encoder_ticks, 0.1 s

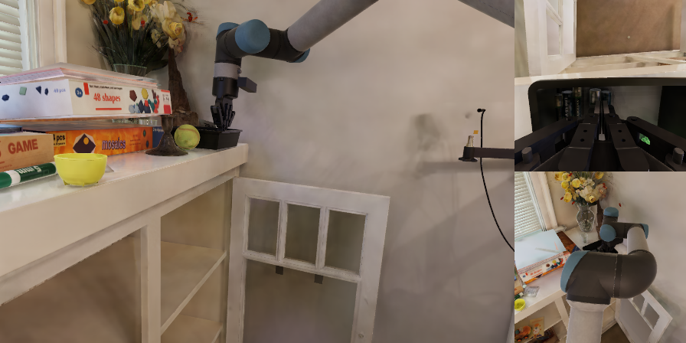R joints -239 -33 51 -104 -85 139, 545 -622 36, 4 9 -99, 32 94 10, 1. Camera 458 325 103, -2 -98 -18, -100 1 6
-677,1667,2633,860,1078,3631,1

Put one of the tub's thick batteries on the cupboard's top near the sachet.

-666,1655,2659,850,1080,3641,0
